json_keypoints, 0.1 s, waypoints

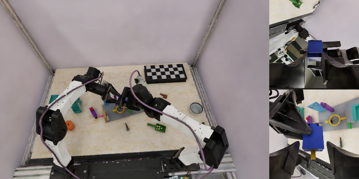R 285 -10 253, 64 51 -57, 7 -78 -62, 70. L 311 13 249, -15 -86 -49, 58 -48 66, 33. Camera -131 -43 983, 56 -3 -83, -6 -100 0
{"right": {"points": [208.1, -71.6, 322.0, 281.6, 25.2, 281.2, 288.2, -45.2, 225.5]}, "left": {"points": [328.8, 116.1, 307.9, 326.8, 0.4, 266.3, 295.9, 26.0, 231.0]}}

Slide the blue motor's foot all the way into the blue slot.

{"right": {"points": [210.8, -72.8, 321.0, 283.1, 24.6, 279.7, 289.1, -45.5, 223.3]}, "left": {"points": [329.1, 116.2, 307.8, 317.1, 8.4, 255.5, 305.5, 18.0, 242.2]}}
